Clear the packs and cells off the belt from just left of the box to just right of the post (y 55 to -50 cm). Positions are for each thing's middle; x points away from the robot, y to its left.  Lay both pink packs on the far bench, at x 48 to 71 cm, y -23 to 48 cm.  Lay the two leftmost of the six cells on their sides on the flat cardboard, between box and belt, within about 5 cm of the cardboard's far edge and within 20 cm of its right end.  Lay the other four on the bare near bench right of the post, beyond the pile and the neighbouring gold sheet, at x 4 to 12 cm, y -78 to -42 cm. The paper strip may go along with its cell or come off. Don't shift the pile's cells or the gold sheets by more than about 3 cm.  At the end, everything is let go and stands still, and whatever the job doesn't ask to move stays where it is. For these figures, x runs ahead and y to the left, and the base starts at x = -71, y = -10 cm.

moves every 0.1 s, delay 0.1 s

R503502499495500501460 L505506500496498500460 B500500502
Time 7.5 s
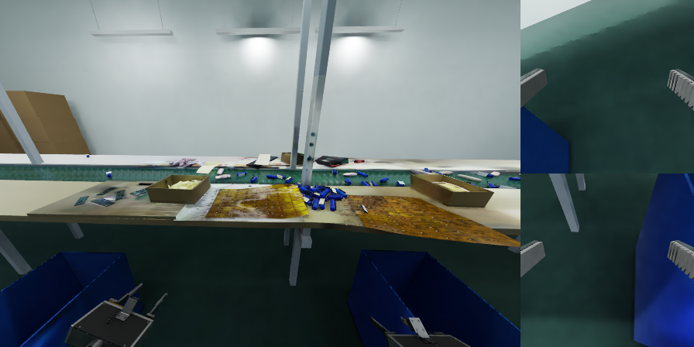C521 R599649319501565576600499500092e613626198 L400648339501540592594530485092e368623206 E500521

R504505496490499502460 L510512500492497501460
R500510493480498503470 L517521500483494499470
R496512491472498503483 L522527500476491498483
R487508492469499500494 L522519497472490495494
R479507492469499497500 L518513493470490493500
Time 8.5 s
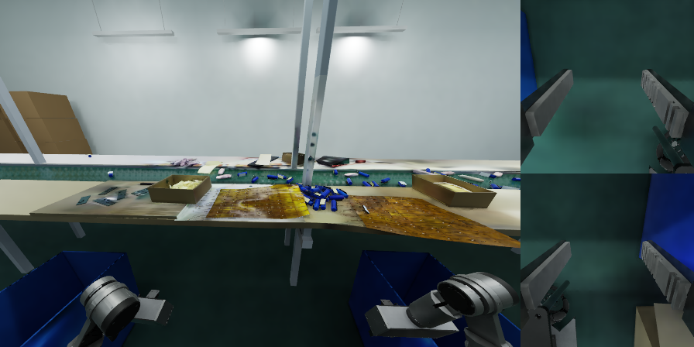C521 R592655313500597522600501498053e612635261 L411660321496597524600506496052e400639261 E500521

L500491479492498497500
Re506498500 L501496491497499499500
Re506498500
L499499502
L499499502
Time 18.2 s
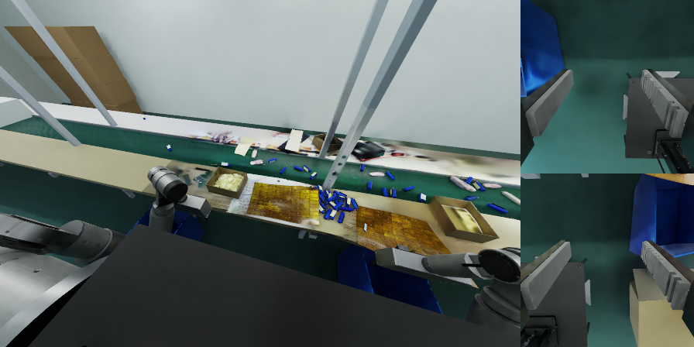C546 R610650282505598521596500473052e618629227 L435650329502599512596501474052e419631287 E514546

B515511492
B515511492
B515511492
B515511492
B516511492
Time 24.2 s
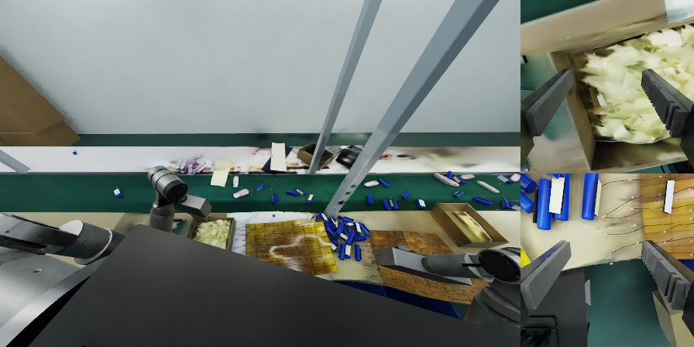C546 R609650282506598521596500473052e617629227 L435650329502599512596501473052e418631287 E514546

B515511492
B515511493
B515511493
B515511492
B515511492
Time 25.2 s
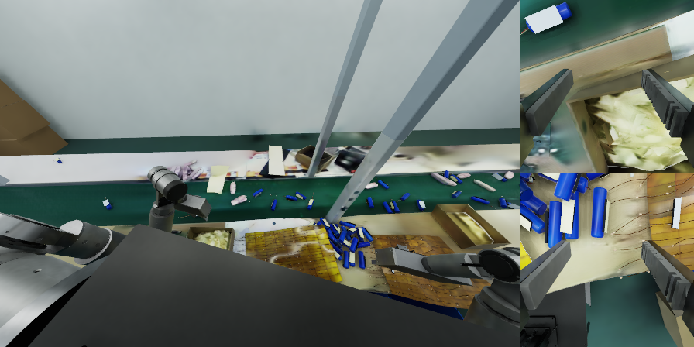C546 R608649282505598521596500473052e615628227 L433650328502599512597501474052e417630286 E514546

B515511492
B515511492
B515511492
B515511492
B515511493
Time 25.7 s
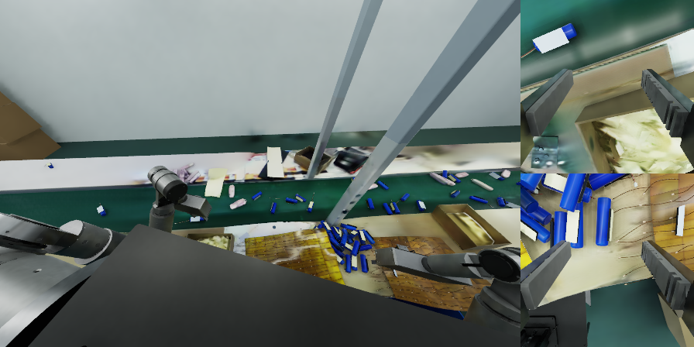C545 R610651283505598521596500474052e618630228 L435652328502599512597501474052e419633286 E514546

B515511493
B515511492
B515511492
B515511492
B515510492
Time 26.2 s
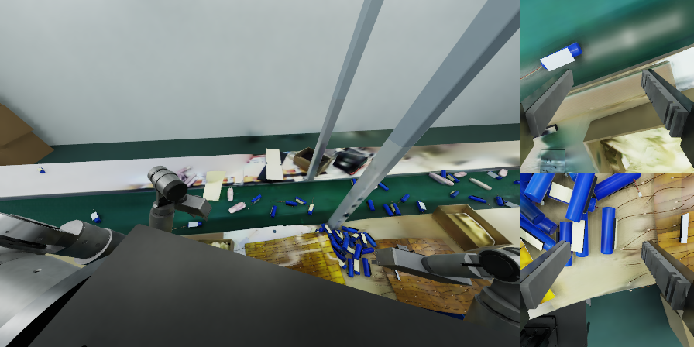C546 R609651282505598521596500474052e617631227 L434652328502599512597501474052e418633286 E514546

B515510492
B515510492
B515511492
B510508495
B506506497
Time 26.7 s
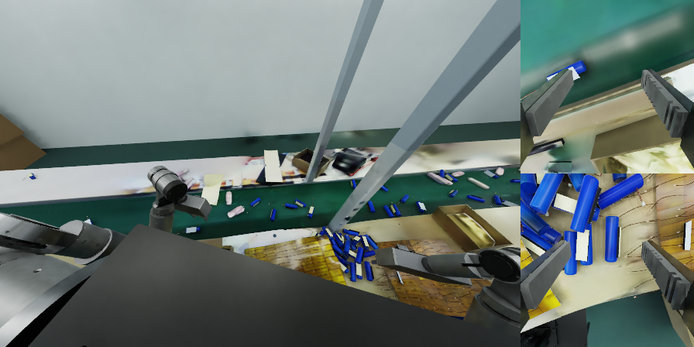C546 R614647280505598521597500474052e622627225 L438648324502599512597501475052e423629282 E514546

hold
hold
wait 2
R494500506 L500502500499504501500
R488500511502500500500 L499505499499508503500
R472499519503500500500 L496512499500517506500
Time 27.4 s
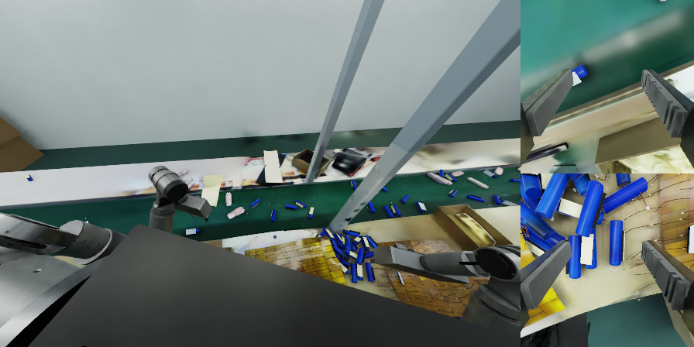C547 R609647280506597522596500474052e617626225 L435648324502599511596502470052e418628282 E514546

R458499525504500500500 L493517499499525508500
R449498528504500500500 L487520499497530509500
R445499527503499500500 L483521500496532509500
R443500527503499500500 L479520498494532508500
R443501527503500501500 L478519497492532507500
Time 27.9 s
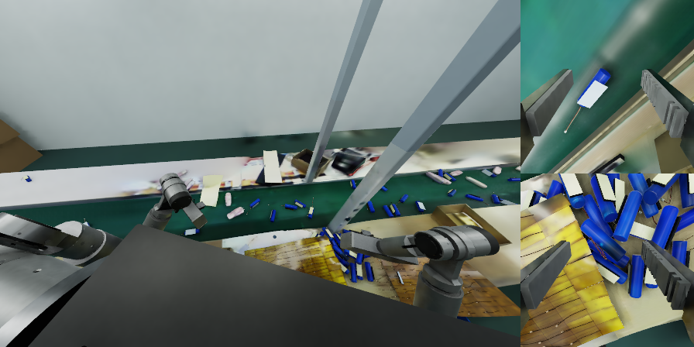C546 R579646295506596527596502473052e595626237 L424657327493599509567511426052e396627285 E514546

R443504526503499501500 L480516495492530504500
R444505528503499501500 L480515493491528503500
R445507529503499501500 L486510494493519502500
R446509529 L491505496496511500500
R448512531503500501500 L497502498498505499500
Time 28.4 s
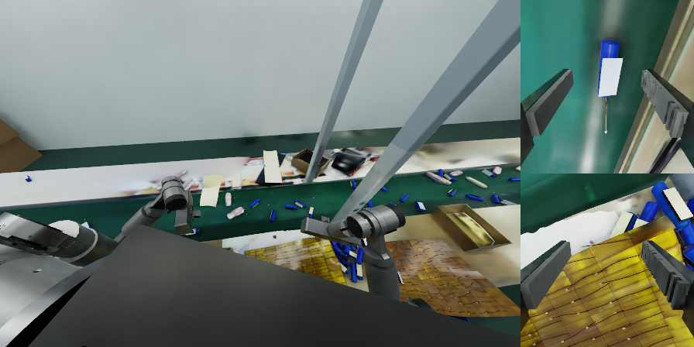C546 R550650310505595532596504473052e576623245 L415664324488599500525503403052e380623286 E514546

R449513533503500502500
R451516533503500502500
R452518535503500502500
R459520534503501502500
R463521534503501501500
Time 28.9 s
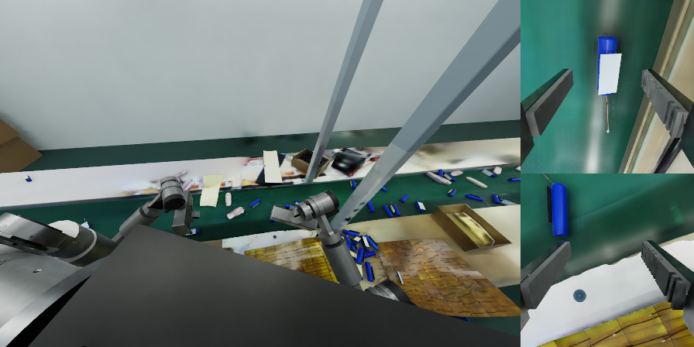C547 R531660327502593537596509474052e568618249 L420665321489599499523502403052e385623283 E514546

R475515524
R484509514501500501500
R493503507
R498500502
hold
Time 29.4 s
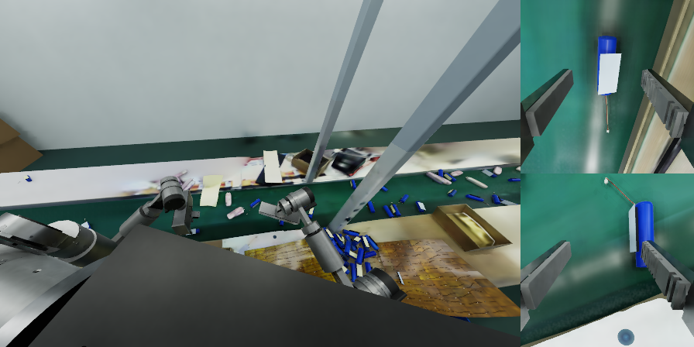C547 R521666336501592539596510473052e562613253 L420665321489599499523502403052e385623283 E514546

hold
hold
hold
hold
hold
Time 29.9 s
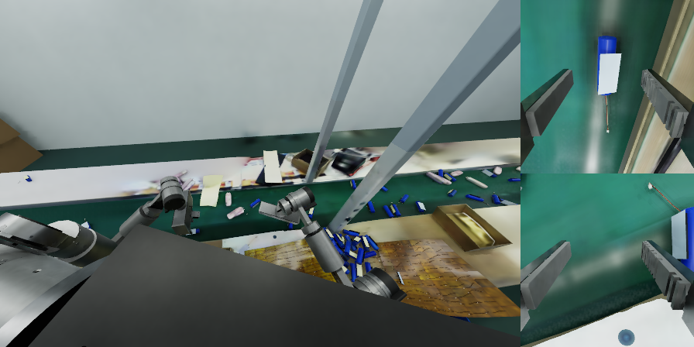C547 R521666336501592540596510473052e562613253 L420665321489599499523502403052e385623283 E514546

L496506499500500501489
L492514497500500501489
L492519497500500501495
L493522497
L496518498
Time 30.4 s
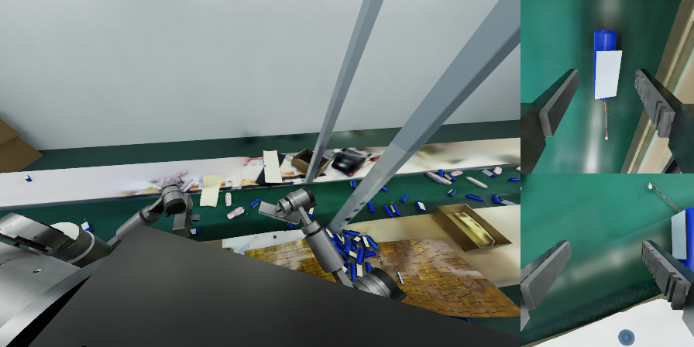C547 R521666336501592540596510473052e562613253 L418671320488599499523502403042e382623279 E514546

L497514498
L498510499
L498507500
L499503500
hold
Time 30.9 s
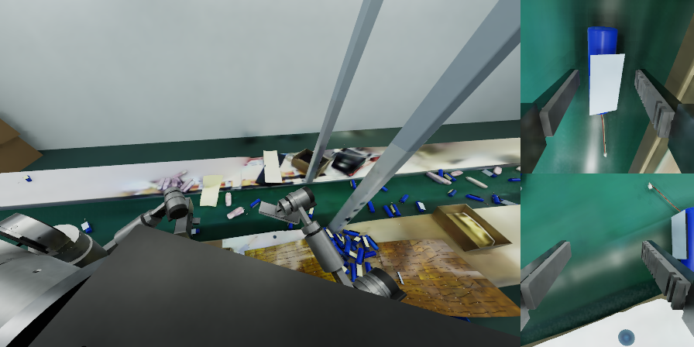C547 R521666336501592540596510473052e562613253 L417677320488599499523502403042e379623276 E514546

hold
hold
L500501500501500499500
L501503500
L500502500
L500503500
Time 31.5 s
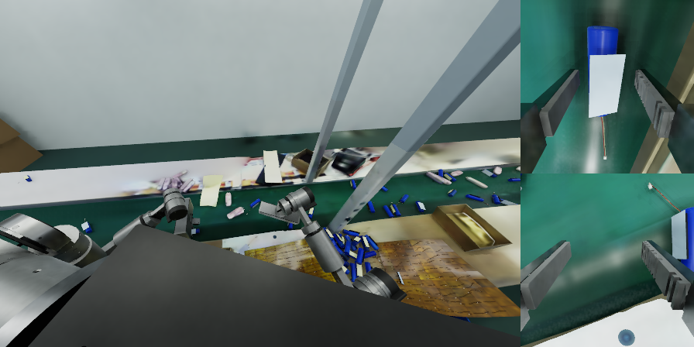C547 R521666336501592540596510473052e562613253 L417678320489599499523502403042e379623275 E514546

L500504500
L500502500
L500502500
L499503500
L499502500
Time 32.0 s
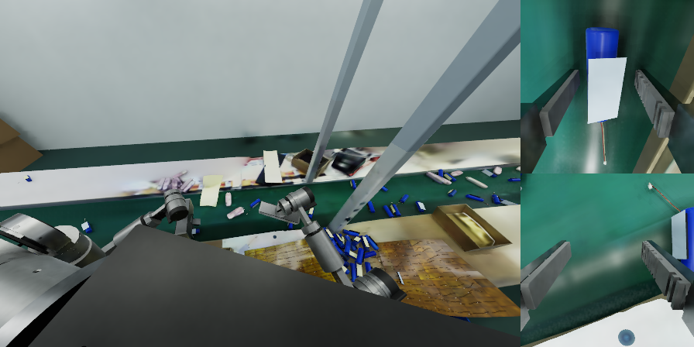C547 R521666336501592540596510473052e562613253 L417680320489599499523502403042e379623274 E514546

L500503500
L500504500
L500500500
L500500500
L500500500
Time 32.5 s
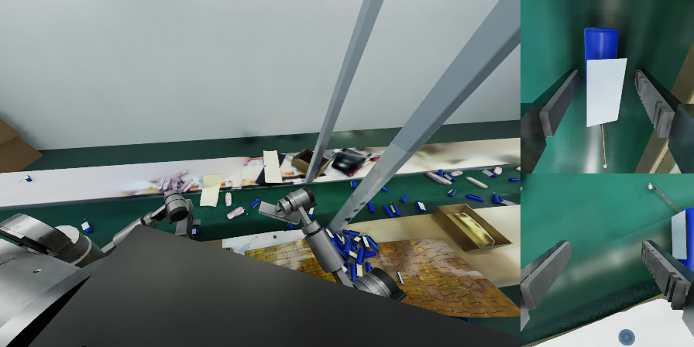C547 R521666336501592540596510473052e562613253 L417680320489599499523502403042e378623274 E514546

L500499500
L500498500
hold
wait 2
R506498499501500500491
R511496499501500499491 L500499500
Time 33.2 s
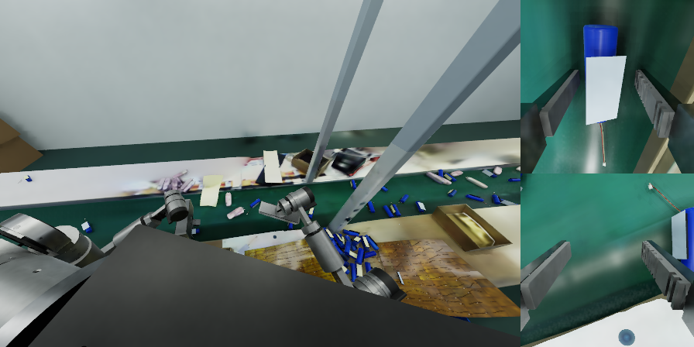C547 R521665336501592540596511473050e563613253 L416680319488599499523502403042e378623274 E514546

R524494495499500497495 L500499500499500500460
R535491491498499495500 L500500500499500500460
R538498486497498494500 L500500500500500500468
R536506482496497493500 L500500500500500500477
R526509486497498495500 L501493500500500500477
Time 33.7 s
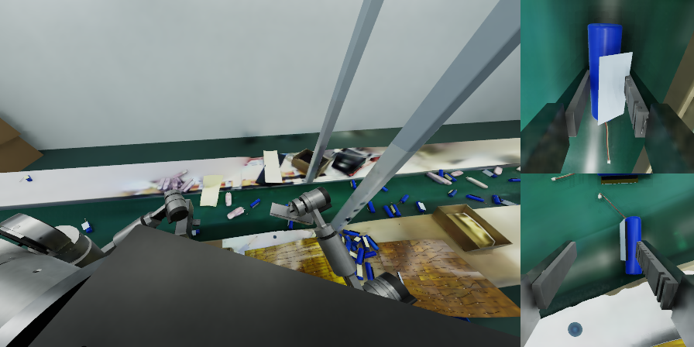C547 R536663331507592538597502475044e570617251 L416680319488599499523502403024e379623274 E514546

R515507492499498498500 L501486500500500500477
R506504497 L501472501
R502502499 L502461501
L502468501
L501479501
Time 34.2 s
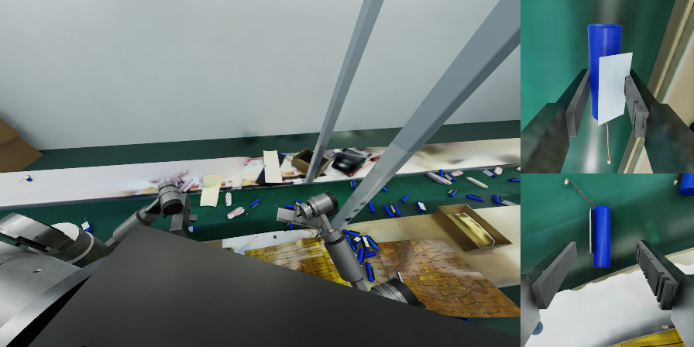C547 R542665328510593536597499477044e574619249 L417668319488599499523502403024e381623279 E514546

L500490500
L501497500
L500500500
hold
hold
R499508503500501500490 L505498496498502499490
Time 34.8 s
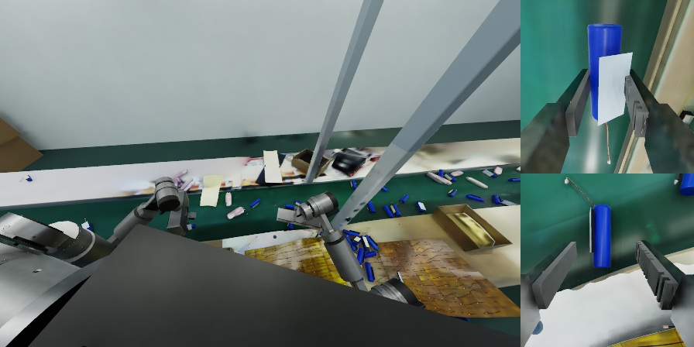C547 R542665328510593536597499477044e574619249 L417664319488599499523502403024e383623282 E514546

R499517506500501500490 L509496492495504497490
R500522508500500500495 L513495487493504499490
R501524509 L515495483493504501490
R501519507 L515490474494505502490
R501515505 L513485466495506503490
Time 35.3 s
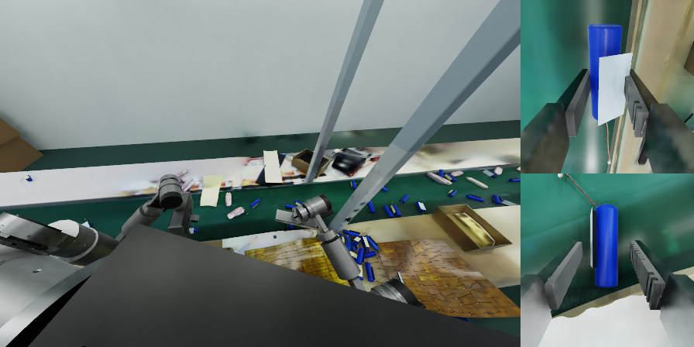C547 R542675332510593536597499477035e574620249 L422661312488599490517492402024e388624284 E514546

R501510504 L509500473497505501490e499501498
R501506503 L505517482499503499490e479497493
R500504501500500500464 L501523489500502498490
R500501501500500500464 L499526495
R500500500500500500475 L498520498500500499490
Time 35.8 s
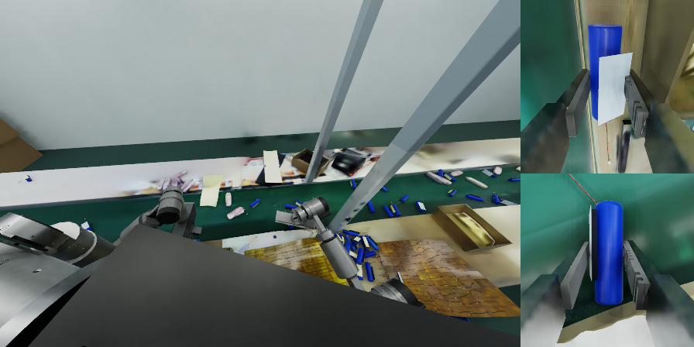C547 R542679333510593536597499477024e574620249 L426666302488599488510489401024e386625281 E514546

R500500500500500500478 L499512499
R500493499500500500478 L499506499500500499514
R499486497500500500478 L499501500500500499512
R499474496 L500500500500500500508
R500462496
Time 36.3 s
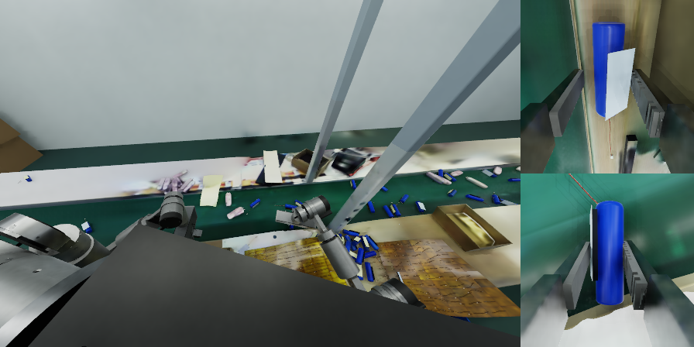C547 R542675332510593536597499477023e574619249 L426671302489599488510489401035e382624277 E514546

R499468498
R499480500
R500491500
R500497500
hold
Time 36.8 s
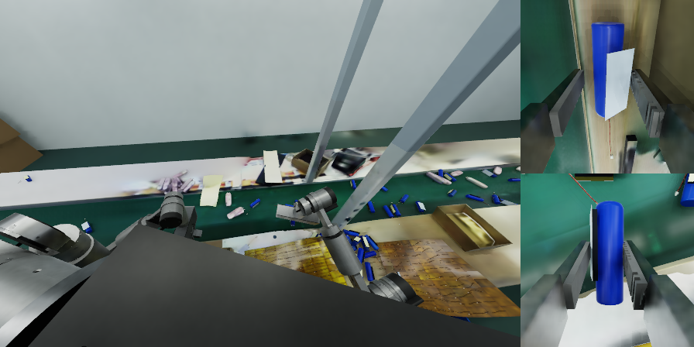C547 R542664331510593536597499477023e573618252 L426671301489599488510489401035e383624278 E514546

hold
R506496494500501500490 L500491501499500502500
R510492487 L501482502499500504500
R522484474500503501490 L509474510500500504500
R532478464501505501490 L516469517500500503500
R539477459501505501490 L529481531501499501515
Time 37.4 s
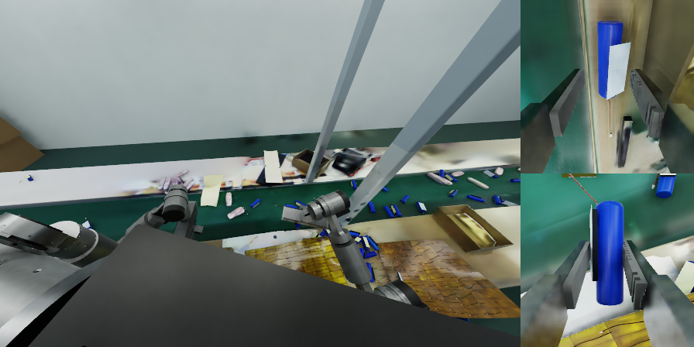C547 R548658323510593537597500474023e577621248 L427663304484598487511488401035e391624285 E514546

R543477459501505501490 L540494542503497498515e525484541
R548479461501506501490 L545502546503495497507e521482538
R551481464501507501490 L546506547503493497500
R555485469500508502490 L549506545504489497500
R558488473500508502490 L550504544505486498500
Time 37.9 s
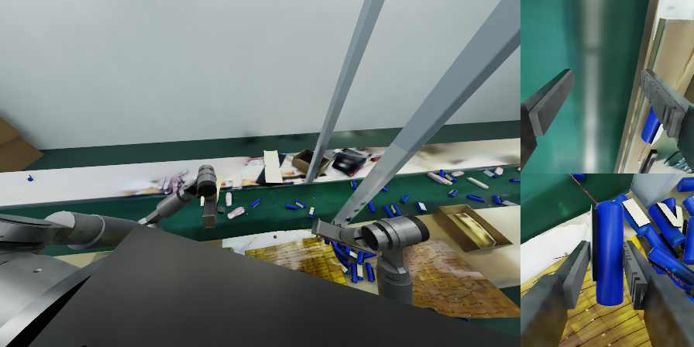C547 R572646303512592537593503463023e591627238 L449662325488599489520491402050e408618302 E514546

R561493480500508502490e529504481 L551502543505482498500
R562497486500508502490e529503480 L551500541505480498500
R565502493500508502490 L553500542506480497500
R565506499500508501490 L553501542506481496500
R565509505500509501490 L549503541505483496500
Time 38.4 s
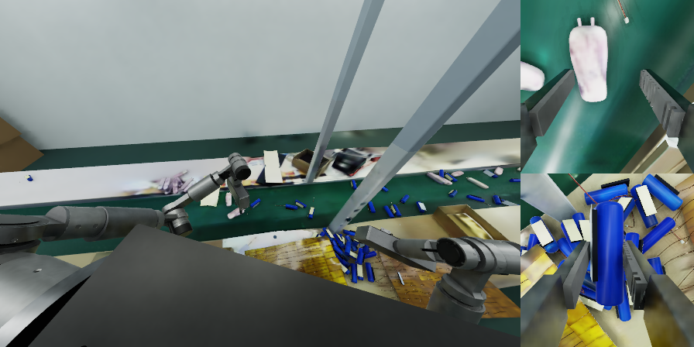C547 R605644295513593536587507450023e607628229 L476664347495600495553499415050e429609310 E514546

R564511509500509501490 L547503539505486495500
R563512513500508501490 L534502528504491496500
R560513516500508501490 L520501517502495498500
R560513517500509502490 L509500508
R561511519500509501490 L503499503
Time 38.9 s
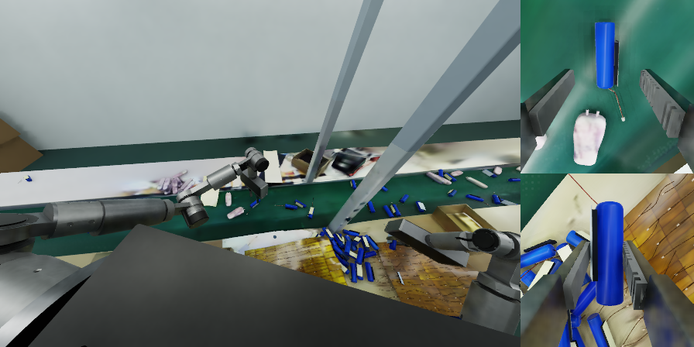C547 R639651301516593533577509437023e620625225 L494666362501600501568500427050e442599314 E514546

R560510520500509501490
R561508521500509500490
R560507521500509500490
R561506523501509500490
R559507524501509500490
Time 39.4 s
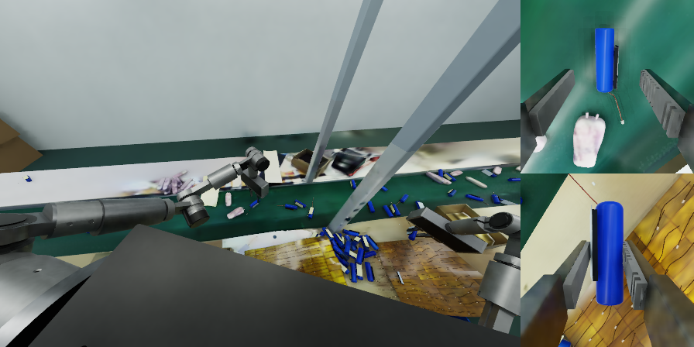C547 R671657312520593530566510425023e630617233 L494666362501600501568500427050e443598315 E514546

R559508524500510499490
R553516522501509499490
R545524520501507499490
R527527513501504499490
R514525508
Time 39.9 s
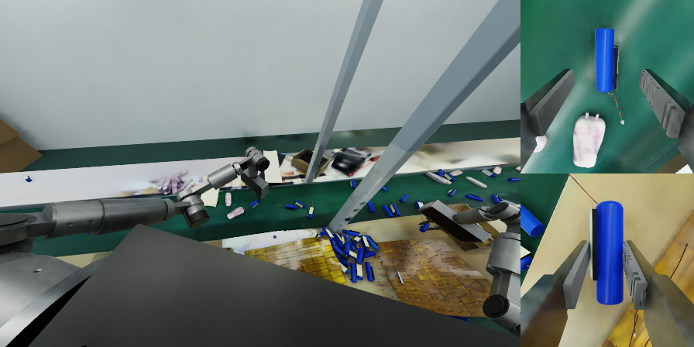C547 R698666322525593527554510416023e637606245 L494666362501600501568500427050e443598315 E514546

R505521503
R502513502
R501505501500501500514
R500501500500501500512
R500500500500500500508
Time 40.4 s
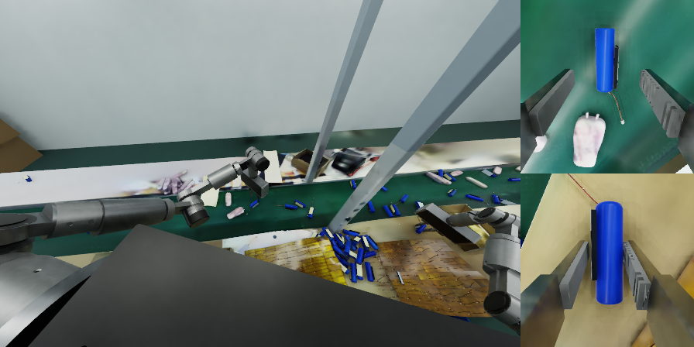C547 R701674324526593527553510416030e638605247 L494666362501600501568500427050e443598315 E514546

hold
hold
hold
R498492498502500497500 L499509500500499500491
R497484496503500494500 L498518500501499500491
